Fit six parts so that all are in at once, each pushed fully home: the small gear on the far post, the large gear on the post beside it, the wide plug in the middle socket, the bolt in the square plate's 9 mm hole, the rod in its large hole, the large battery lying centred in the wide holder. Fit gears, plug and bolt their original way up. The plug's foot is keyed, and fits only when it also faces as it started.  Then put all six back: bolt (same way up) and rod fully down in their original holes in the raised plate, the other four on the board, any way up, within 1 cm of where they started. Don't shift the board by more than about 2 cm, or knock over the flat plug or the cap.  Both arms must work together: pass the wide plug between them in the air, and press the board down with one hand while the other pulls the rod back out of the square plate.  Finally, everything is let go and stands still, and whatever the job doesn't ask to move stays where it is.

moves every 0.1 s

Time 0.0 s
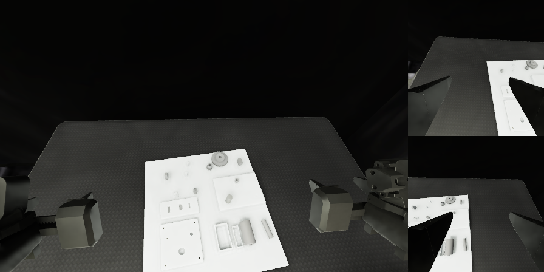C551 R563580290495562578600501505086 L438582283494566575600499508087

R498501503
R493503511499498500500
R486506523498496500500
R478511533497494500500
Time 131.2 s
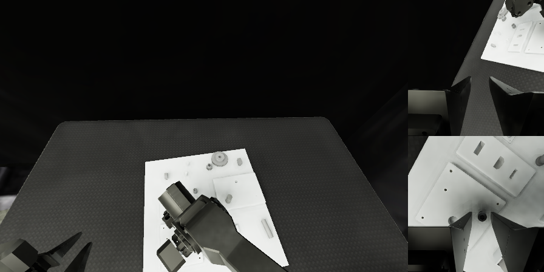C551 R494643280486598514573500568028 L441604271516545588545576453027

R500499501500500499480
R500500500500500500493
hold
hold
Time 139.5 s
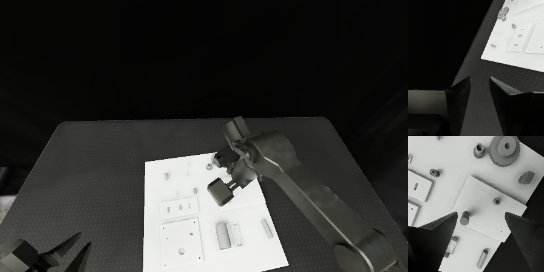C551 R525631309493599514578497562072 L441604271516545588545576453027

R486502469498469497500
R486503466498468497500
R487503465498467497500
R489503464499467497500
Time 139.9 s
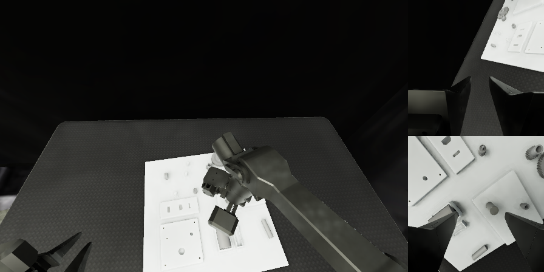C551 R520632297492599508548497588072 L441604271516545588545576453027

R491504465499468497500
R494504467498469498500
R495503470498472499500
R496504473499476499500
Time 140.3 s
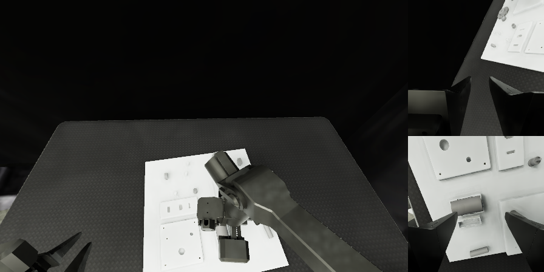C551 R516633283492600501503499600072 L441604271516545588545576453027

R497503477499480499500
R499502484499485500500
R500501490499491500500
R500501496500497500500
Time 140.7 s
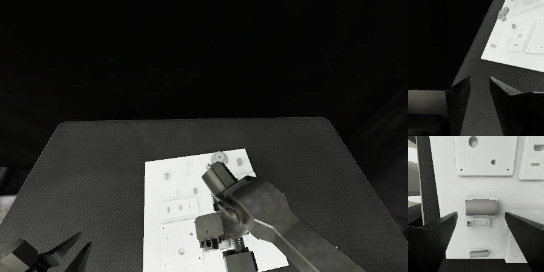C551 R516633277492600498485501599072 L441604271516545588545576453027

hold
hold
hold
hold
R501506501
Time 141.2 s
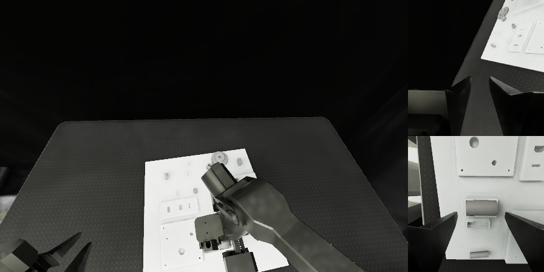C551 R516634277492600498485500599072 L441604271516545588545576453027

R500512501
R500515501
R500516501
R501514501501499499500
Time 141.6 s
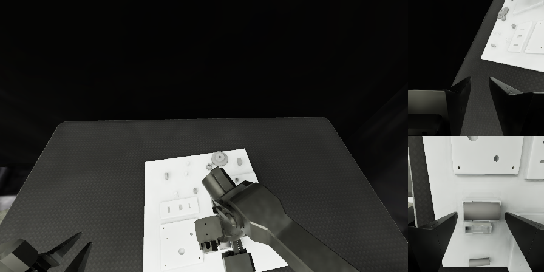C551 R516639277492600499485500599072 L441604271516545588545576453027

R500510500
R499505500
hold
R500500500499500500478
